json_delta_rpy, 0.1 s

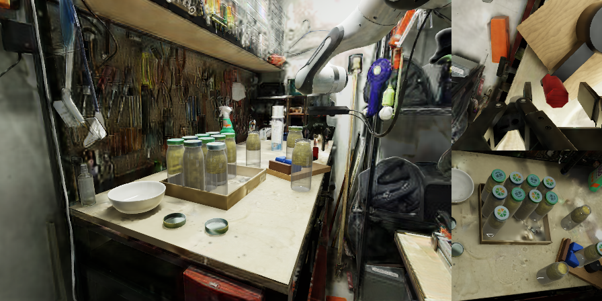R 411 -513 82, -3 2 -100, 93 37 -2, 54. Camera 311 492 262, 46 -87 -19, -88 -47 -1

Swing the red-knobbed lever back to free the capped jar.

{"arm": {"position": {"x": -0.1, "y": -0.1, "z": -2.5}, "rotation": {"roll": -0.1, "pitch": 0.0, "yaw": 0.4}}}
